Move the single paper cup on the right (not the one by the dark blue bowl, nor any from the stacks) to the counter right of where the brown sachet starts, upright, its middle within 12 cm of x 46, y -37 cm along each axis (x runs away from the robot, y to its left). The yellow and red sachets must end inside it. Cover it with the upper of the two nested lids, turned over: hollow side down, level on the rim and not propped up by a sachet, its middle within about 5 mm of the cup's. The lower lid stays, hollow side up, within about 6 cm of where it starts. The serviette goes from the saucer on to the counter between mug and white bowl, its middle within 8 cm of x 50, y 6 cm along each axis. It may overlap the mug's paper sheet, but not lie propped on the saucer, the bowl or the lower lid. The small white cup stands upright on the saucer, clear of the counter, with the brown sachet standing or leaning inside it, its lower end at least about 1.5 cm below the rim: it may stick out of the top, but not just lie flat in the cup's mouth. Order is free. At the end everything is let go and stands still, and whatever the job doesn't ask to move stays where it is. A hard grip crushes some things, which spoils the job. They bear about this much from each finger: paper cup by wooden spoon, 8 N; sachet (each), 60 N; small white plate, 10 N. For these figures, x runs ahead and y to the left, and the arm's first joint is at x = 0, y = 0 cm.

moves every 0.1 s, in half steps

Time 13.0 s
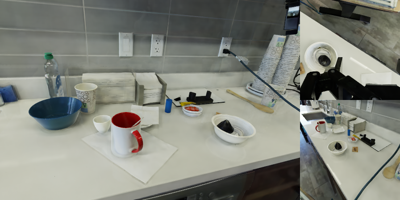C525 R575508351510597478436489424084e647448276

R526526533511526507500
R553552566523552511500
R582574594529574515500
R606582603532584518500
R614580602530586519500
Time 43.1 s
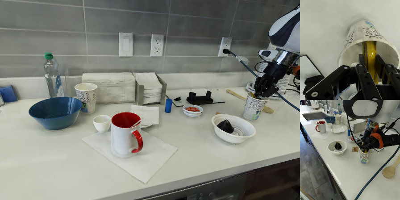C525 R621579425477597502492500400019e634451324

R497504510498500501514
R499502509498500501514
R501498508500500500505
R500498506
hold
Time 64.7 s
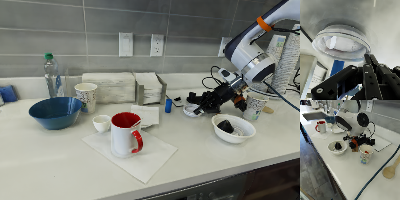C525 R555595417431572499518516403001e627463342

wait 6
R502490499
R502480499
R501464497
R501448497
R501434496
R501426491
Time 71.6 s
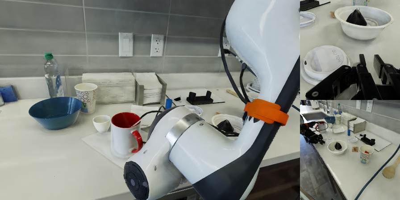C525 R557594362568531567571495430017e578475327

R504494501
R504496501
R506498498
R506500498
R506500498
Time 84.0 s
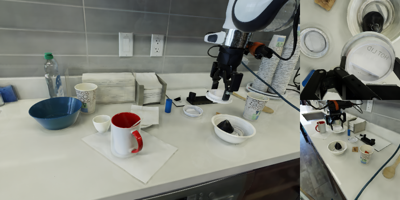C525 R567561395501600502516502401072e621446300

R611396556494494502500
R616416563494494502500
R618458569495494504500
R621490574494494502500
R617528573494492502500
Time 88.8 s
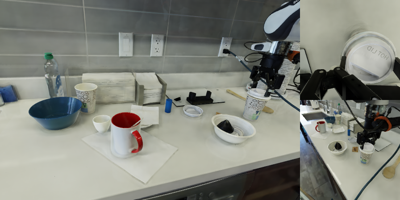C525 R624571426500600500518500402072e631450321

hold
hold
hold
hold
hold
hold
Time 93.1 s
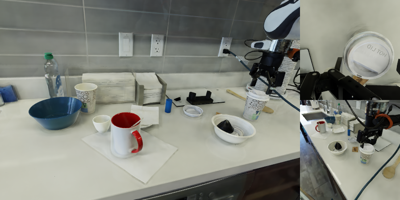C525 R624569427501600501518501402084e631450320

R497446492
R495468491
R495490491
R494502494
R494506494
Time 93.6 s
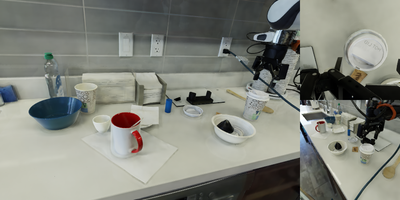C525 R624562427502600501518501402084e630449316

R494506494
R494506496
R496504499
R496504501
R497504503
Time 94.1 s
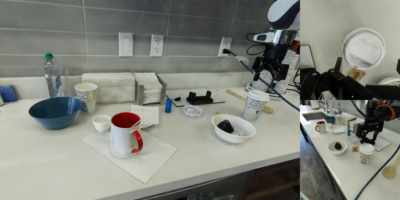C525 R624562426501600500518500402084e630449316

R498502505
R499502504
R499500504
hold
hold
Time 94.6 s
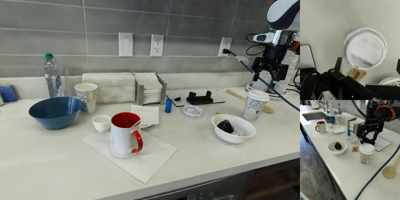C525 R624562426500600500518500402084e630449317

hold
hold
hold
R452494485504502501460
R405486472509502501460
R366480458513504502460
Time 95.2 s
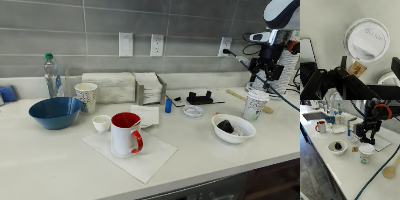C525 R616562426499600500519500402066e629449316

R348474447517506500460
R347472439519508500469
R355474437521510499479
R361482437522510501489
R364490440522510501500
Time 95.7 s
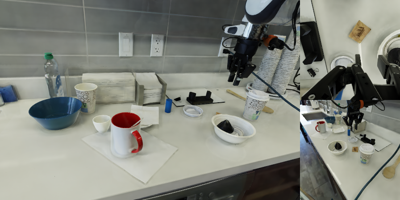C525 R587558418498600507518507402030e625447309

R367502441521510499500
R366510445521510499500
R368520449521510499500
R369530453521508499500
R368544457521508499500
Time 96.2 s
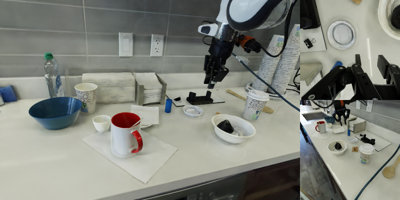C525 R556559406497599517515517403030e620447307

R365554460520508502500
R362566464520508502500
R358570465518506504500
R353570469517506505500
R348570471515506507500
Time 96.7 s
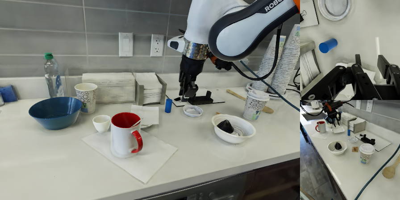C525 R532570397500596527512527405030e613451316

R344570472515506507500
R342570473515506507500
R387552485511504507500
R432532499506504506500
R472512512506504504500
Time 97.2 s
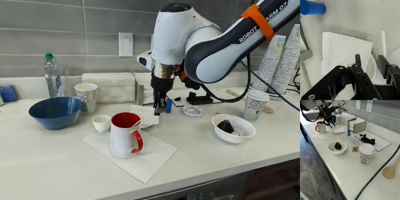C525 R510581391497595532511532406030e603458326

R491496516505504502500
R497492510505502502500
R497492503
R498496501
hold
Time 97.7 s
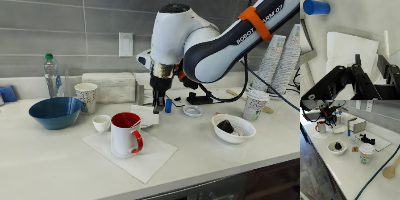C525 R509580394497594534509534406030e602459327

R499498496
R498498494
R500498494
R501500497
hold
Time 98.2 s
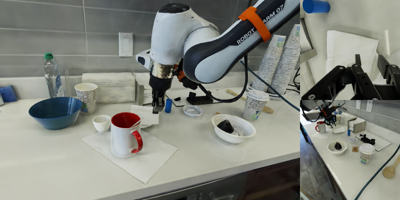C525 R509580393497594534509534406030e602459327

hold
hold
hold
hold
hold
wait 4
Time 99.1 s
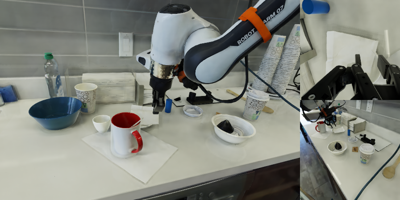C525 R509581393497594534509534406030e602459327

hold
hold
R508518497502502499500
R515540495502504499500
R520556495500506500500
R518562498500506500500
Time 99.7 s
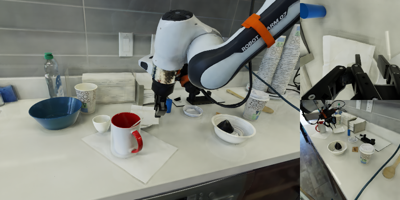C525 R512584392497594535508535407030e602459328

R511560500498506501500
R501546502
R495538504
R492534507
R491532510
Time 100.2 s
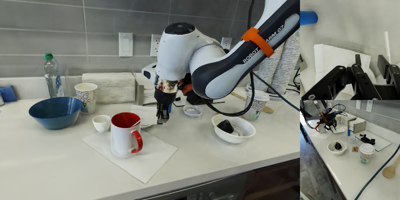C525 R514590392498594534507534406030e601461330

R491528510
R489526510
R488528513
R486528514
R486530515
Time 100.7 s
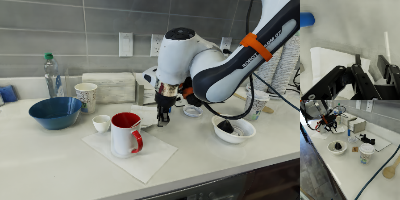C525 R515593392498594534507534406030e600462331

R484526514
R484520514
R482516515
R482512515
R482512515502504499470
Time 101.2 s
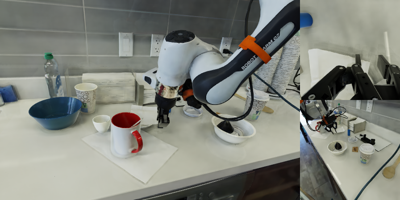C525 R515595392498594533507533406030e600463332

R483512512502502499470
R484512510502502499474
R490510508500502500484
R496506506499502498489
R501504502499500498489
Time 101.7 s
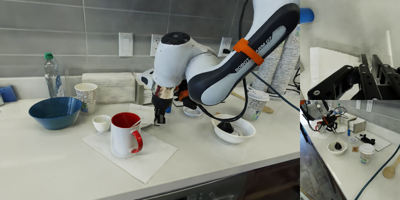C525 R512596394497594534505534406011e598464333

R506504498499500498489
R508504497
R508502497
R508502497
R508502497
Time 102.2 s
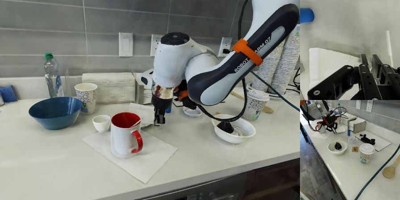C525 R512596394497594534505534406011e598465333

R505502496
R505500496
R503500497
R503500497
R503500497
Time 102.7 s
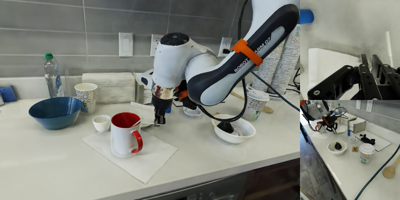C525 R512597394498594534505534406011e598465333

R503500497
R503500497
hold
hold
hold
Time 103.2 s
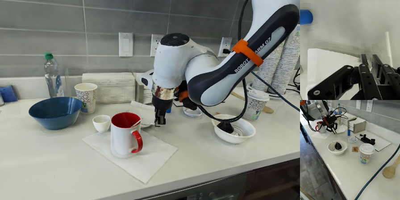C525 R513597394498594534506534406011e598465333

hold
R500496500
R500496500
R500496500
R500464500
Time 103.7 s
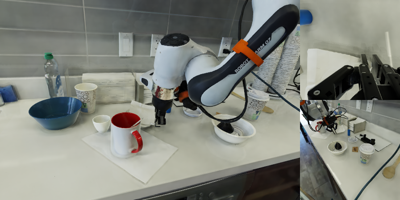C525 R513597394498594534506534406011e598464333

R500434500
R500404500
R504386499
R521386482500506500490
R537392468500512500490
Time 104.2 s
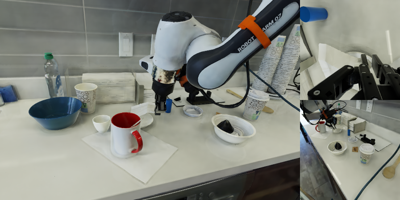C525 R512582394498594534505534406011e602459327

R568430440499520498490
R592464417499528498490
R608490403500532500490
R616504396500538500490
R613504394501538502490
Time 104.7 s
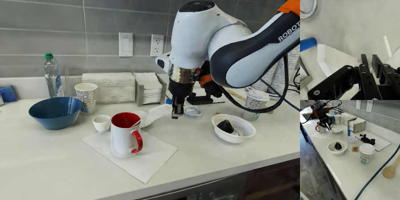C525 R526579382505594533493533406011e609451315

R608502396504538505490
R588514407505532507490
R571526418505528507490
R546544437505520507490
R526556453505512507490
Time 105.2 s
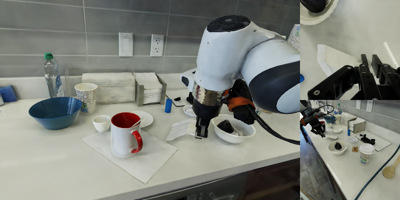C525 R544586365512594532477534409011e615447303

R508558470503506508490
R496560476501504508490
R486556486501504508490
R483552493501504508490
R481536500498504507490
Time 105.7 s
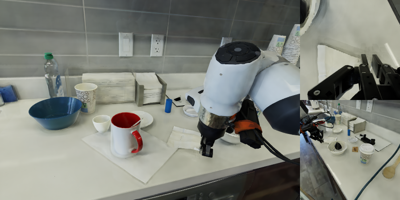C525 R548597359513593533476535410011e612449308

R479520505498504507490
R474506509501504508490
R472498512501502508490
R470496513501502508525
R472496512501502508525
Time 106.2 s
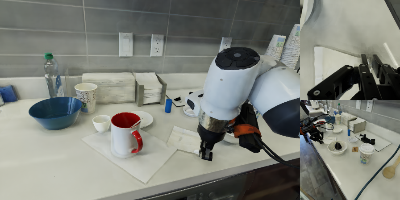C525 R548598358511594533475535410016e611450310

R479498512502502506525
R486502509501502504515
R493504505499502503506
R496504501
hold
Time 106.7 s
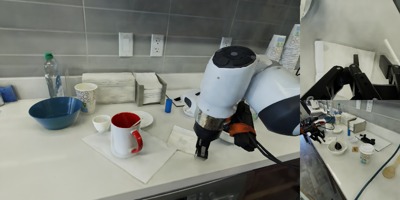C525 R545599360510594533473534410036e610450312

hold
hold
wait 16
R501468496
R499438490
R482408496500506500500
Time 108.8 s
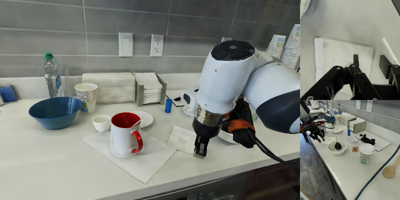C525 R543595359509595531471532410036e611449309

R470388504500512500500
R439384519498524501540
R407388531495532504540
R380400538489540506540
R367412543486542507536
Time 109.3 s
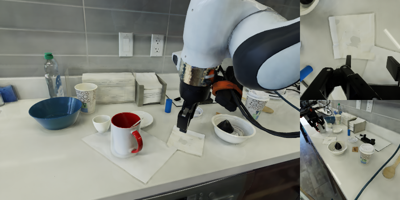C525 R532575362508595529456530415058e615447300

R355432547481548507526
R345452548479552507517
R336482551477556508508
R328504554477560508500
R325536557475560509500
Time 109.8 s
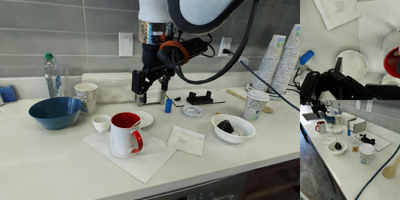C525 R503559371506598518428517432084e603454315

R326560559475560509500
R329584562477560508500
R333600561479560505500
R337606560479558505500
R338610559480558505500
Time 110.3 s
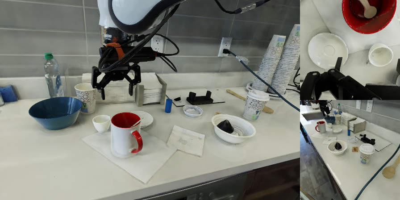C525 R474568381500600505409502459084e583474331

R384588545485542501500
R428566532490528497500
R466542518494516496500
R487526511498510494500
R499520504499508492500
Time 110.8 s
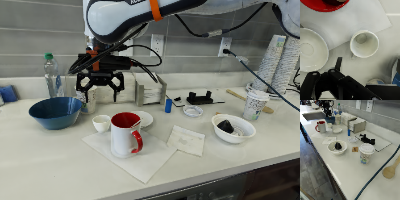C525 R461575385497600500405497470084e572490335

R504524501499508492500
R503524501500506494500
R501520502
R501510504
R501502504
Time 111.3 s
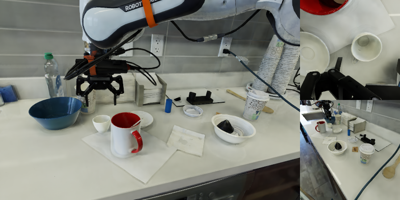C525 R462578385500600500404500474084e570494335

R501496504
R503494501
R502496499
R503498497
R503500497
R503500497
R503500497
R503500497
R504500499
R502526493
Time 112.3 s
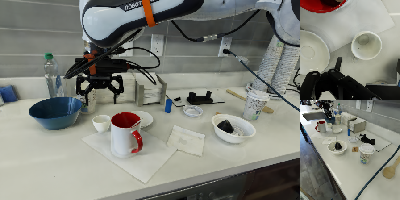C525 R461578386500600500403500474084e570494335

R500546489
R500548487
R494554494
R491552499
R491548503
